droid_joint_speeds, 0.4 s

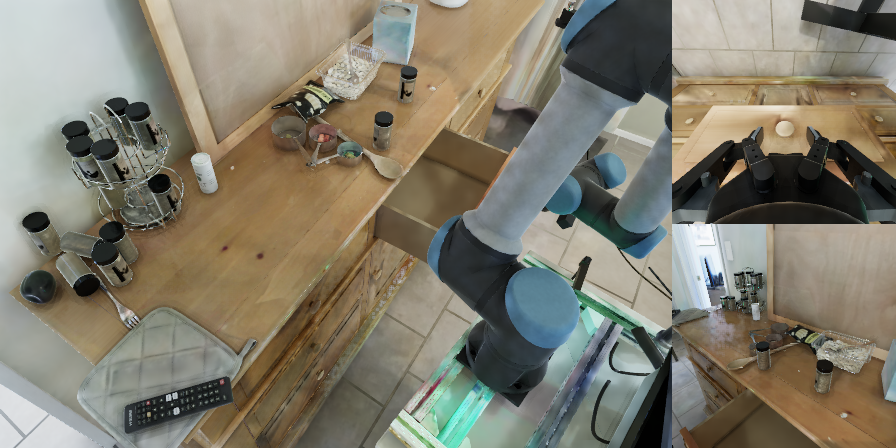R joints -279 -63 137 -152 -59 68, 200 -391 133, 54 10 -84, -17 99 1, 68. Camera 3 480 1054, 42 -46 -78, -73 -68 0

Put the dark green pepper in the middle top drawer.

[0.01, -0.03, -0.01, 0.03, -0.01, 0.02, 0.20]
